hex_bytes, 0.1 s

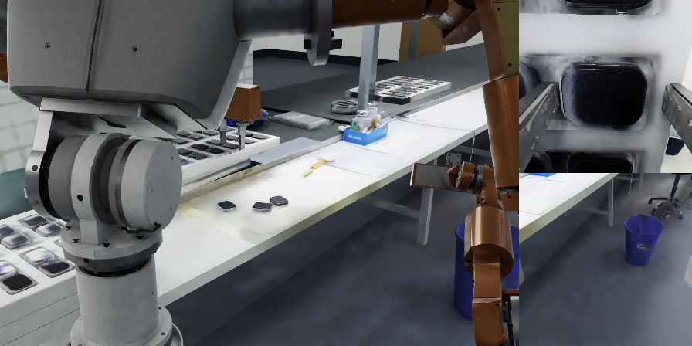R 406 400 1065, 24 37 90, 96 4 -27, 84. L -69 386 1312, 2 100 -1, 79 -2 -62, 53. Camera 500, 0 34 94, 100 0 0

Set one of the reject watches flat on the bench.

8008008008008008000148027F47FC800800800630
